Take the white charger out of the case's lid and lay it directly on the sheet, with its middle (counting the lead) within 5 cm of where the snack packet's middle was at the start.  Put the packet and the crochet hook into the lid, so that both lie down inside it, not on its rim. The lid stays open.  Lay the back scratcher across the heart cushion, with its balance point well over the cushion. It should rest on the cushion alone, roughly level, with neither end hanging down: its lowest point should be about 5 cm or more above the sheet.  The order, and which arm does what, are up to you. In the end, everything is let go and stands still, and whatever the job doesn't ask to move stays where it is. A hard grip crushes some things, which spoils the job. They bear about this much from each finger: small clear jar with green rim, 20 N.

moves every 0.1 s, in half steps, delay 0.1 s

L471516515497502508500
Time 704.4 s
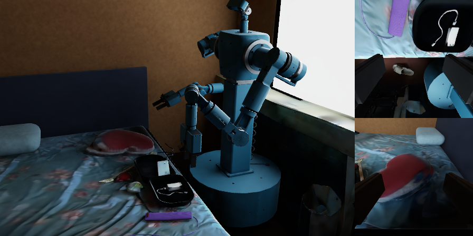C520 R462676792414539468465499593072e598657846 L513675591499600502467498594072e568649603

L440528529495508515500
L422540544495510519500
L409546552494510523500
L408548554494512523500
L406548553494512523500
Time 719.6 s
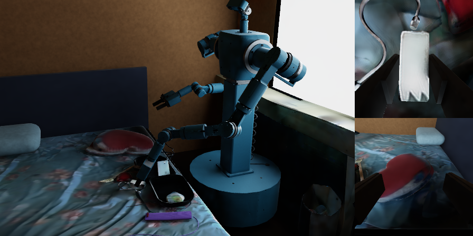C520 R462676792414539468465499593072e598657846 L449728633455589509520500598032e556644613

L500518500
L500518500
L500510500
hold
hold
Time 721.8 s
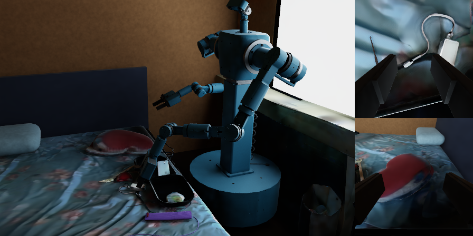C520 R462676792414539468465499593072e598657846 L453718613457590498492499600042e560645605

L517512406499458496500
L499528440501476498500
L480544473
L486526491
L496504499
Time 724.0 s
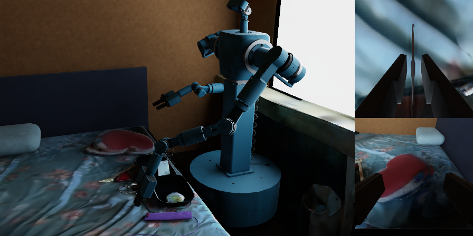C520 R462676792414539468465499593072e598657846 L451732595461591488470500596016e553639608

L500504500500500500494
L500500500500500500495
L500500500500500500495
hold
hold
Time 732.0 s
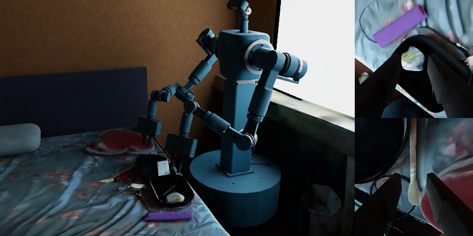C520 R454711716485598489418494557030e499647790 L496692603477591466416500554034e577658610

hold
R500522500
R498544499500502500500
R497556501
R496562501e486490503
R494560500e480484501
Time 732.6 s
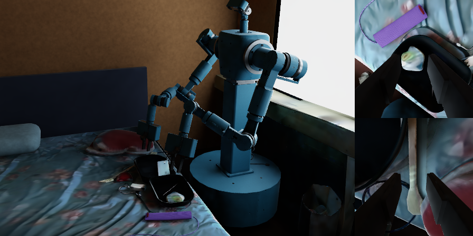C520 R453721715485598488418494558030e500647790 L496692603477591466416500554034e577658610

R489554502
R494538498
R497524497e488486493
R497520497e480482497
R492518504
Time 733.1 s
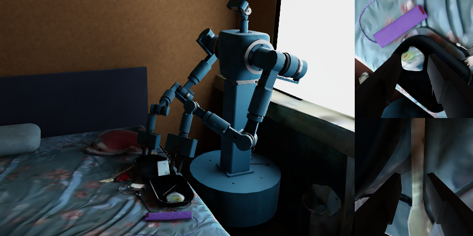C520 R452732714485598488418494557030e498645789 L496692603477591466416500554034e577658610

R497510503
hold
hold
hold
R501500498500500500493
R501500498500500500493
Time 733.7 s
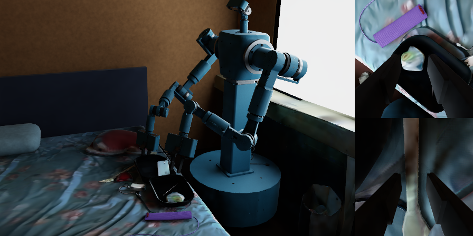C520 R451734715485598489419494558028e497644788 L496692603477591466416500554034e577658610

R500500500500500500485
R500500500500500500485
R500500500500500500491
R500500500500500500493
R500500500500500500493
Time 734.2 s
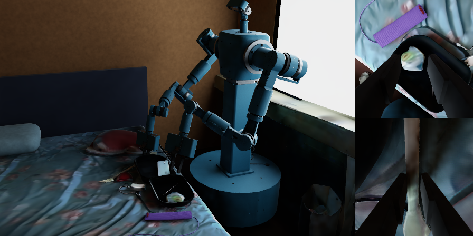C520 R451734715485598489419494558016e497644788 L496692603477591466416500554034e577658610

hold
hold
R500486500500504500490
R500472500
R505472493500510500490
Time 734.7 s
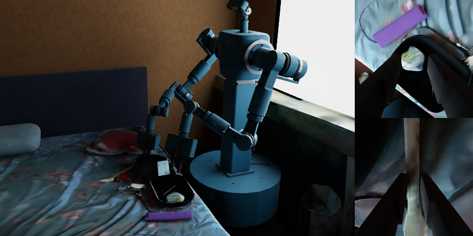C520 R452732715485598490419494559016e497644788 L496692603477591466416500554034e577658610

R510474491500518500490e482482498
R510470491500514500490e477480500
R501466496502508501490
R502442494500506500490
R502418494499504502490
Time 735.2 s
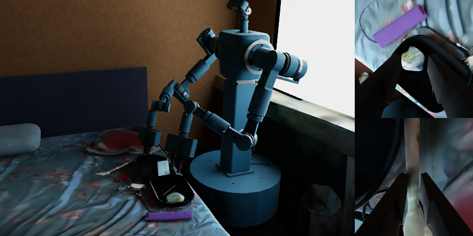C520 R453723713484598492427493568016e493640789 L496692603477591466416500554034e577658610

R498412506499504502490
R496410516498504499490
R483444547497520501490
R473478573499534502490
R475496587500534500490
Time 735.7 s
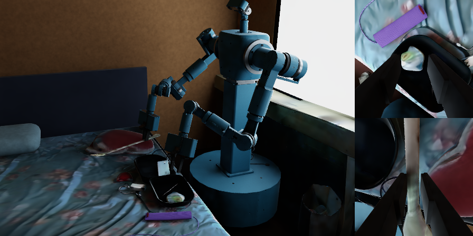C520 R451703720482598493436494576016e487637796 L496692603477591466416500554034e577658610

R473502592499534502490
R472504594499534502490
R473504592500532500490e515524559
R472504594500532500490e518524556
R475506593499532502490
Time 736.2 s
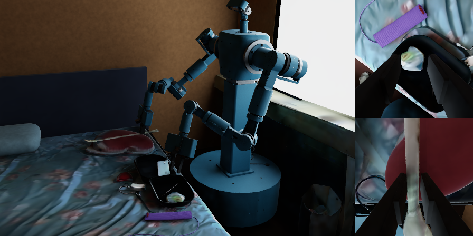C520 R444703745480598499464493593016e488642812 L496692603477591466416500554034e577658610

R476506583499528502490
R478504573500526500490
R487502540500514500490
R498500510
hold
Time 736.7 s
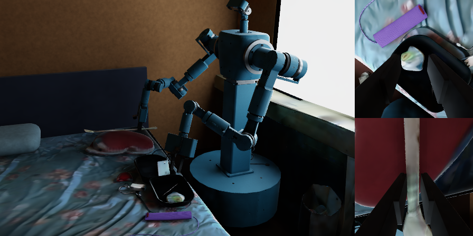C520 R438704762479598503484493599016e490645823 L496692603477591466416500554034e577658610

hold
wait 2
R500516500
R500532500
R500528500
R502520501
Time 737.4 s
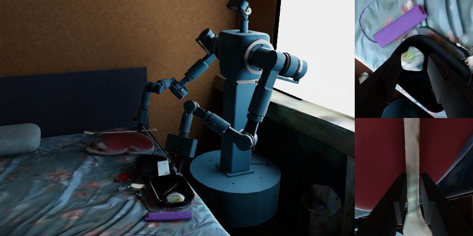C520 R438708762479598503484494599016e491646823 L496692603477591466416500554034e577658610

R500516500
R500516500
R502508501
hold
hold
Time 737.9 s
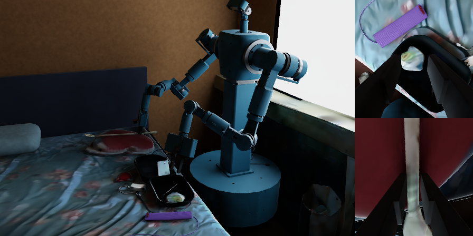C520 R438711762479598503484494599016e492647823 L496692603477591466416500554034e577658610

hold
R500500500500500500514
R500500500500500500514
R500502500500500500508
hold
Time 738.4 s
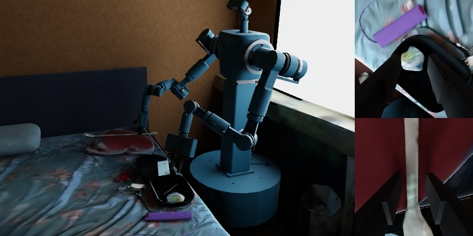C520 R438711762479598503484494599029e492646823 L496692603477591466416500554034e577658610

hold
hold
R504476499
R509450499
R516438502
R521434506
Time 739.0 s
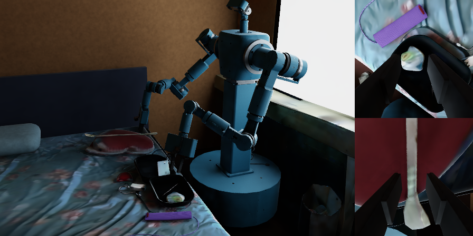C520 R441705762480598504484493598029e492646824 L496692603477591466416500554034e577658610

R533430521
R543426535
R547426545
R551426548
R543440539e511510510
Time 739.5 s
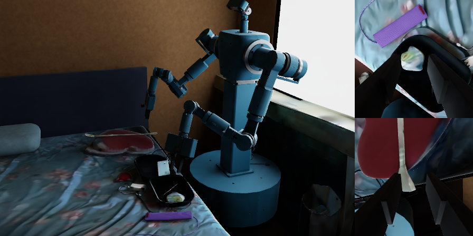C520 R452685770479598504484493598029e491645829 L496692603477591466416500554034e577658610

R534452529e511512500
R519476513
R502496501
hold
hold
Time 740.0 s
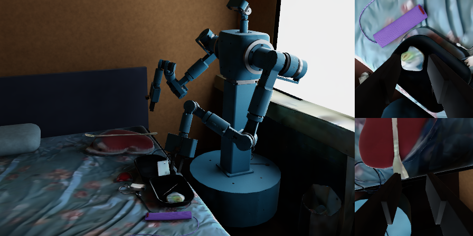C520 R457676776479598503484493598029e492646831 L496692603477591466416500554034e577658610

hold
hold
hold
hold
hold
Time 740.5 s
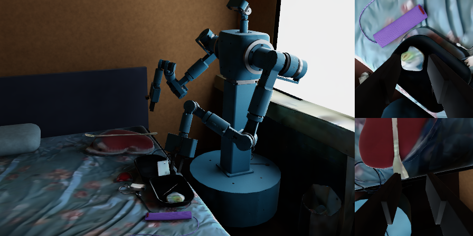C520 R457676776479598503484493598029e492646831 L496692603477591466416500554034e577658610

hold
hold
hold
hold
hold
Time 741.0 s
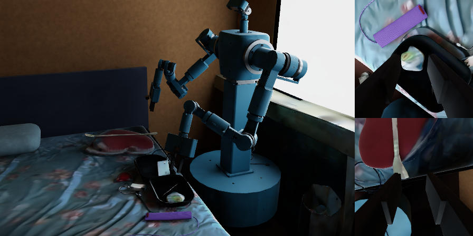C520 R457676776479598503484493598029e492646831 L496692603477591466416500554034e577658610

done
